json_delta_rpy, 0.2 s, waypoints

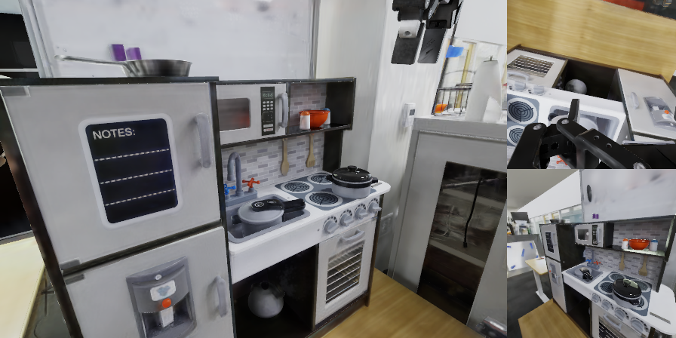R 312 4 362, 15 -2 -99, -19 98 -5, 89. Camera 157 332 342, 80 -51 -30, -55 -84 -4

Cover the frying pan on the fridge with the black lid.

{"arm": {"position": {"x": 38.9, "y": -47.9, "z": -26.7}, "rotation": {"roll": -0.1, "pitch": -1.6, "yaw": -3.1}, "grip": 0.93}}
